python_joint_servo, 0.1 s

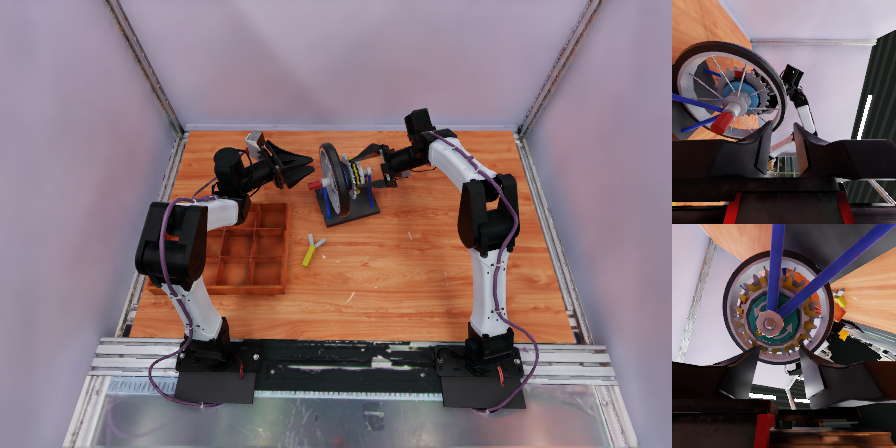R joints 15 128 107 -44 -57 85, 432 -24 165, 1 87 -49, -83 -27 -49, 64. L joints -6 104 52 51 51 -89, 416 103 220, 55 -84 0, 0 0 100, 36. Camera -181 8 936, 51 3 -86, 2 -100 -2
right.servo_j([0.260, 2.237, 1.871, -0.767, -0.991, 1.475])
right.gripper.move(0.064)
left.servo_j([-0.111, 1.807, 0.911, 0.898, 0.882, -1.561])
left.gripper.move(0.036)

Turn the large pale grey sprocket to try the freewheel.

right.servo_j([0.245, 2.224, 1.875, -0.804, -1.003, 1.457])
right.gripper.move(0.059)
